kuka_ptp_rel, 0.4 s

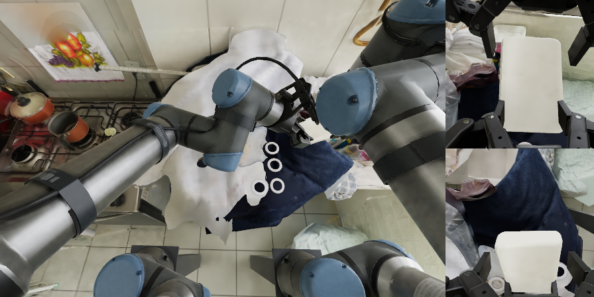R joints -74 -70 -111 -85 87 99, 389 -281 454, 7 -3 -100, -99 -10 -7, 88. L joints -110 -89 -121 -30 49 48, 382 -229 424, 13 -74 -66, -99 -17 0, 59. Camera 68 -1 901, 47 2 -88, 2 -100 -1

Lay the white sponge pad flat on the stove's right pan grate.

R: PTP_REL {A1 0.23, A2 0.20, A3 2.40, A4 -2.59, A5 -0.01, A6 0.22}
R: GRIP(87.4)
L: GRIP(18.3)
